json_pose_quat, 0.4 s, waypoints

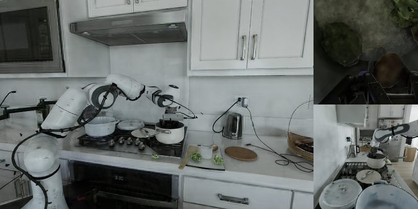R 740 98 90, 7 27 -96, -88 48 7, 39. Camera 52 -815 476, 54 83 -16, 84 -55 -1
{"arm": {"position": [0.740, 0.098, 0.090], "rotation": [0.099, -0.502, 0.854, 0.098], "gripper": 0.039}}

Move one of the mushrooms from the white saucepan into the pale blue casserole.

{"arm": {"position": [0.726, 0.076, 0.201], "rotation": [0.095, -0.503, 0.853, 0.100]}}
